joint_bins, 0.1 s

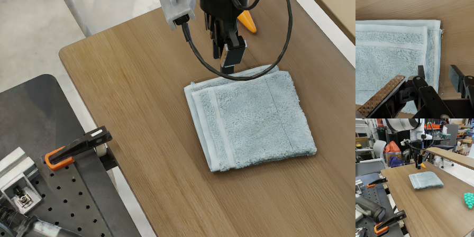R joints 17 38 2 -107 -18 138 45, 582 171 61, -5 -19 -98, 22 96 -20, 40. Camera 265 -291 811, 23 45 -86, 89 -45 0

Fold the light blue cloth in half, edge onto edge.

128 128 128 128 128 128 128 114
